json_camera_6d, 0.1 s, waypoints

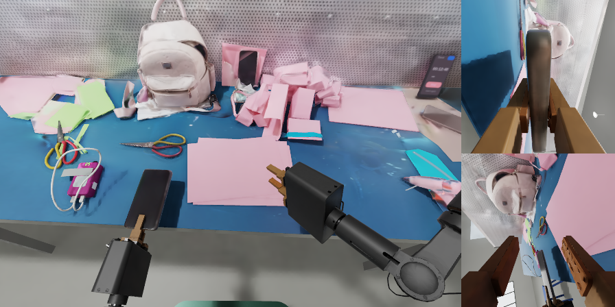R 96 50 493, -56 -42 71, 22 76 62, 34. L -211 163 523, 7 -81 58, -1 -58 -82, 9. Base. Head 0 57. Camera 587, 0 -57 -82
{"right": {"position": [0.096, 0.050, 0.493], "rotation": [0.799, -0.501, 0.332, 0.217, 0.755, 0.618], "gripper": 0.034}, "left": {"position": [-0.211, 0.163, 0.523], "rotation": [-0.997, -0.057, 0.048, -0.007, -0.579, -0.815], "gripper": 0.009}, "base": [0.000, 0.000, 0.000], "head": [0.000, 0.999]}

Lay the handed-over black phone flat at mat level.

{"right": {"position": [0.096, 0.050, 0.493], "rotation": [0.798, -0.502, 0.333, 0.218, 0.756, 0.618], "gripper": 0.034}, "left": {"position": [-0.206, 0.145, 0.518], "rotation": [-0.999, -0.038, 0.034, -0.006, -0.569, -0.822], "gripper": 0.000}, "base": [0.000, 0.000, -0.001], "head": [0.000, 0.996]}
